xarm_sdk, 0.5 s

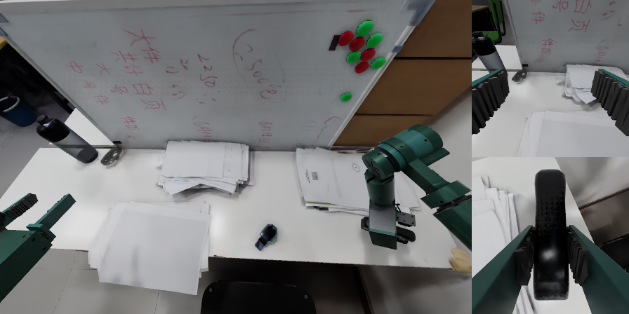R 374 -325 95, -18 -51 -84, -94 33 0, 29. L 354 466 285, 92 0 -39, 1 -100 3, 80. Camera 257 55 634, 53 7 -85, 5 -100 -4
right.set_servo_cartesian([373.9, -325.0, 94.8, 180.0, -32.7, -109.5])
right.set_gripper_position(305)
left.set_servo_cartesian([353.7, 466.3, 285.1, 175.1, -66.9, 5.1])
left.set_gripper_position(850)

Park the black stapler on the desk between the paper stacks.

right.set_servo_cartesian([372.3, -326.7, 149.7, 180.1, -32.9, -109.5])
right.set_gripper_position(174)
left.set_servo_cartesian([353.7, 466.2, 285.0, 175.0, -66.8, 5.2])
